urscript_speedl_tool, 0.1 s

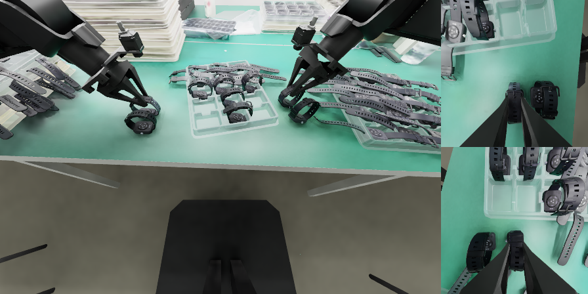R 196 216 300, -41 91 -10, -23 1 97, 19. L -198 215 260, 42 91 1, 4 -1 -100, 19. Base. Camera 263, 0 87 49, 100 0 0

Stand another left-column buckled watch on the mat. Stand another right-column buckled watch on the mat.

speedl(in_tool([-0.008, 0.010, -0.004, -0.02, 0.00, 0.04]), a=5) # right
rq_move(235) # right
speedl(in_tool([0.004, 0.001, -0.002, 0.00, 0.00, 0.00]), a=5) # left
rq_move(238) # left
set_base([0.000, 0.000, 0.00])
